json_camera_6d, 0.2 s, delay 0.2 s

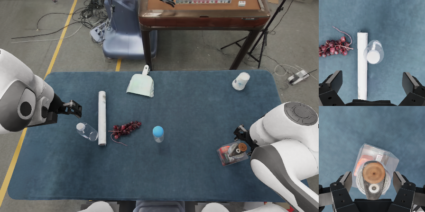R 344 163 696, 3 45 89, 57 73 -39, 60. L -345 42 636, 3 42 90, -99 15 -4, 85. Camera 870, -3 -43 -90
{"right": {"position": [0.344, 0.163, 0.696], "rotation": [0.822, -0.520, 0.231, 0.568, 0.727, -0.385], "gripper": 0.060}, "left": {"position": [-0.345, 0.042, 0.636], "rotation": [0.150, 0.893, -0.424, -0.988, 0.149, -0.035], "gripper": 0.085}}

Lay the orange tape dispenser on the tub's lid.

{"right": {"position": [0.342, 0.134, 0.632], "rotation": [0.824, -0.518, 0.231, 0.566, 0.728, -0.387], "gripper": 0.085}, "left": {"position": [-0.345, 0.042, 0.636], "rotation": [0.151, 0.893, -0.423, -0.988, 0.149, -0.037], "gripper": 0.085}}
